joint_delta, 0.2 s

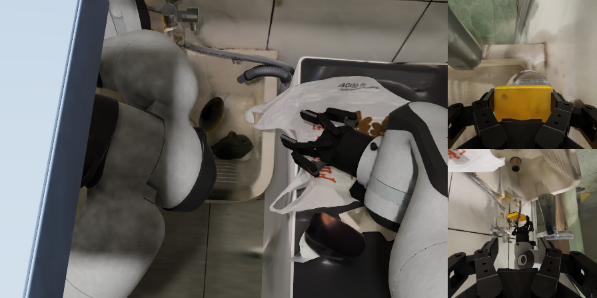R joints 3 5 3 -139 89 126 -2, 516 -18 557, 26 84 -47, -96 30 0, 54. L joints -23 59 48 -96 -46 140 -108, 652 471 368, 6 20 -98, 96 25 11, 66. Camera 154 -11 1405, 31 12 -94, 36 -93 0

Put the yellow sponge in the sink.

L476472516465512500501460
